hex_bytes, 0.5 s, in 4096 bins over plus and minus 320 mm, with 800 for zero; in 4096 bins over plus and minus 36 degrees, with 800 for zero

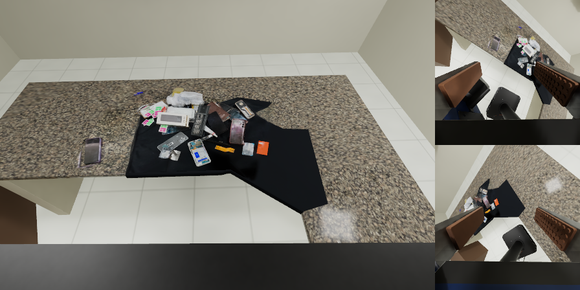R 510 296 227, -10 84 53, 73 43 -53, 75. L -529 292 226, 1 81 59, 81 -35 47, 75. Base. Camera 914, 0 81 59, 100 0 0

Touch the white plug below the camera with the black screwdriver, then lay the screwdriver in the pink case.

8047FF7FE8008008000187FF8028007FF7FF80700085A82484B
